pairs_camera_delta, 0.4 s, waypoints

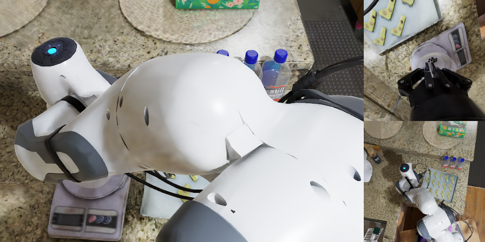R -188 89 871, 1 55 83, -54 70 -46, 13. Camera 812, 2 -60 -80

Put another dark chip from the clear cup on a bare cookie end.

position x=+1 y=+5 z=+6 rotation rx=-0.2 ry=+0.0 rz=-0.1 grip=+1
